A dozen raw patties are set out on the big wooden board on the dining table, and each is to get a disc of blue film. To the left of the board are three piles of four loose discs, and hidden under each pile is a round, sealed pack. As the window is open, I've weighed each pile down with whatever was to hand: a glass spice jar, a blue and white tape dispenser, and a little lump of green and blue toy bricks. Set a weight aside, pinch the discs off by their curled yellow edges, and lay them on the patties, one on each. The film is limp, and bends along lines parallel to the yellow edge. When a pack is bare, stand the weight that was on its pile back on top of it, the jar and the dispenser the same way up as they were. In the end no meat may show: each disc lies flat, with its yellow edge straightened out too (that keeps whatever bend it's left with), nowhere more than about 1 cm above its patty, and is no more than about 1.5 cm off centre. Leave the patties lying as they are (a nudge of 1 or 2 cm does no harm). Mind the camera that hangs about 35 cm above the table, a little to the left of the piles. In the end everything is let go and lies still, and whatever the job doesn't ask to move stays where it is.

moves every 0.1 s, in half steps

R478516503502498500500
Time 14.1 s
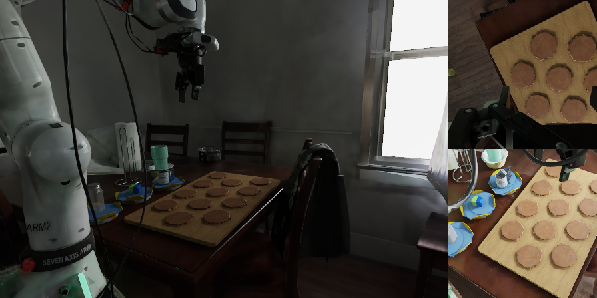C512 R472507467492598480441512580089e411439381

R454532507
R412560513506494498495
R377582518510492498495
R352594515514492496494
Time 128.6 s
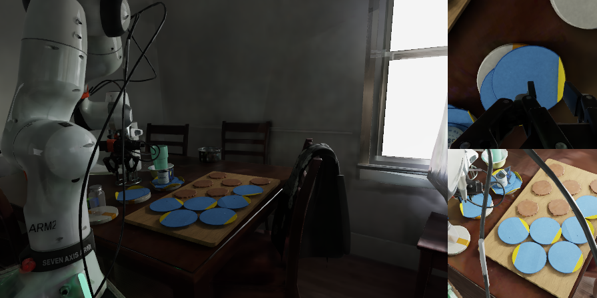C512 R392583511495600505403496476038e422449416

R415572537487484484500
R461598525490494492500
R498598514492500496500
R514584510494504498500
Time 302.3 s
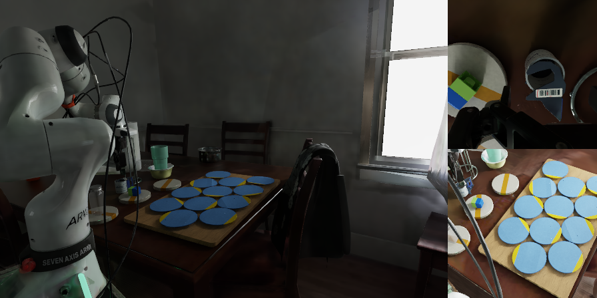C512 R379587541501600498445502583086e384470434

R490594494502506500500
R496588500504504502500
R500558506506504504500
R498530508506504506500
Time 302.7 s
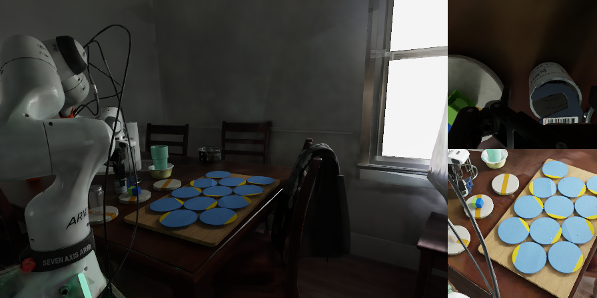C512 R379599540503600497446504584086e382475437

R496508508506502506500
R494500508506502506500
R492498506506502506500
R492498506506502506500
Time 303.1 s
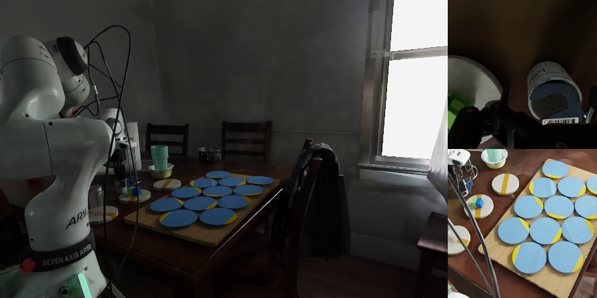C512 R379600541502600498447502585086e381475437

R496500502504500504500
hold
R500502496
R502502494
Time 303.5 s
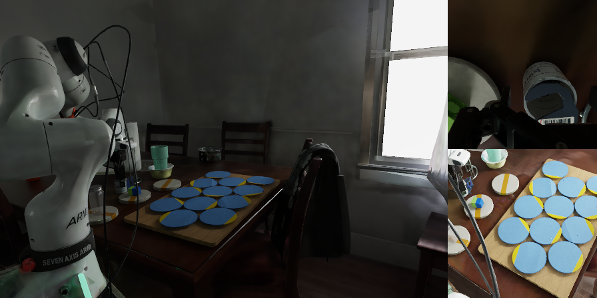C512 R378600541500600500447500585086e381475437

R502500494
R500498496
R500496496
R500496498
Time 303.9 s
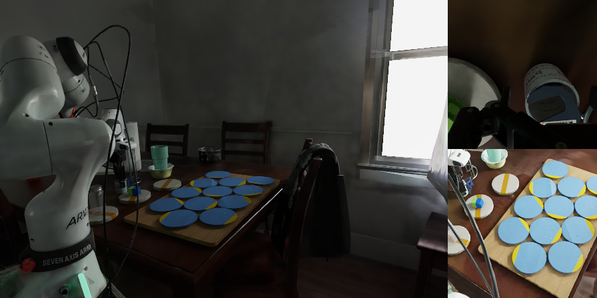C512 R378600541500600500447500585086e381475437

R502496498
R504496500
R504496500
hold
